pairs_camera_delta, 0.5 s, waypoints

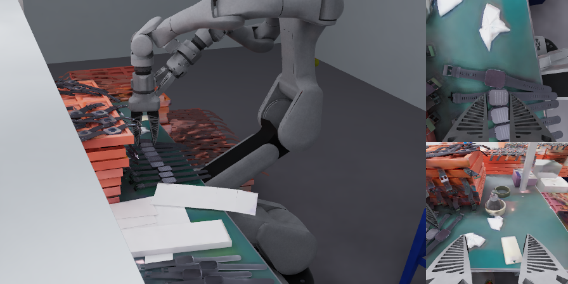R -233 -187 2256, -71 71 1, -35 -36 86, 119. L -228 -5 2062, 0 92 38, 99 -5 12, 46. Base. Camera 813, 0 -92 -38

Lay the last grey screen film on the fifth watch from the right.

R: position x=+0 y=+0 z=+0 rotation rx=+0.0 ry=+0.0 rz=+0.1 | L: position x=+12 y=-36 z=-16 rotation rx=+0.5 ry=-4.8 rz=-2.4 grip=+49 | base forward=+0 left=+0 turn_left=+0.0
